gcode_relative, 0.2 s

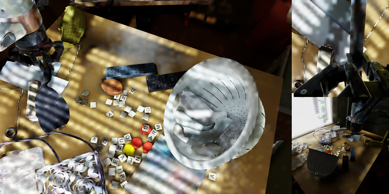R 516 -284 99, -1 -15 -99, -30 94 -14, 22. Camera 852 13 554, -45 -1 -89, 1 100 -1

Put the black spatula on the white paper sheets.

G91 G1 X-19.2 Y-30.0 Z-0.2 A-1.7 B-1.2 C-12.7 S0.2
